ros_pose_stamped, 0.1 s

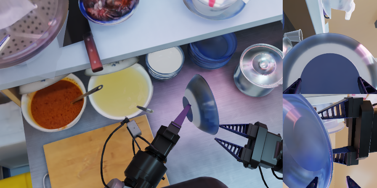R 258 -216 316, 58 81 2, -81 58 -3, 35. L 344 -152 303, 69 -73 3, -5 -1 100, 69. Camera 124 31 1084, 36 -10 -93, -26 -96 0
right_pose: {position: {x: 0.2584, y: -0.2162, z: 0.3162}, orientation: {x: -0.329, y: 0.617, z: 0.316, w: 0.642}}
right_gripper: {position: 0.0347}
left_pose: {position: {x: 0.3443, y: -0.1523, z: 0.3030}, orientation: {x: 0.653, y: 0.246, z: 0.277, w: 0.660}}
left_gripper: {position: 0.0686}

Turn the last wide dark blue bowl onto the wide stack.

right_pose: {position: {x: 0.2603, y: -0.2104, z: 0.3155}, orientation: {x: -0.330, y: 0.619, z: 0.317, w: 0.639}}
right_gripper: {position: 0.0359}
left_pose: {position: {x: 0.3464, y: -0.1526, z: 0.3168}, orientation: {x: 0.646, y: 0.244, z: 0.279, w: 0.667}}
left_gripper: {position: 0.0435}
